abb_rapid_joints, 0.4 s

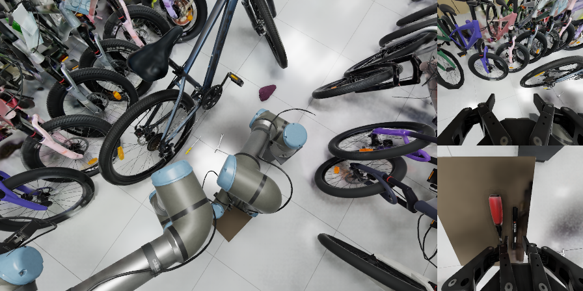R joints 20 -140 -122 -21 94 14, -36 97 144, 2 -21 -98, 99 10 0, 36. L joints -10 -70 -86 -107 64 78, 310 628 870, 47 0 -88, -1 -100 0, 88. Camera 31 91 1579, 15 -12 -98, -63 -78 0
T_ROB_R: MoveAbsJ [20.1,-139.9,-121.7,-21.2,94.0,13.7], vmax, fine, tool0;
T_ROB_R: g_MoveTo 36.1;
T_ROB_L: MoveAbsJ [-10.3,-70.5,-86.1,-107.5,64.1,78.2], vmax, fine, tool0;
T_ROB_L: g_MoveTo 87.6;

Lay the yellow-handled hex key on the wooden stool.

T_ROB_R: MoveAbsJ [20.1,-135.4,-122.9,-24.4,94.0,13.7], vmax, fine, tool0;
T_ROB_R: g_MoveTo 35.9;
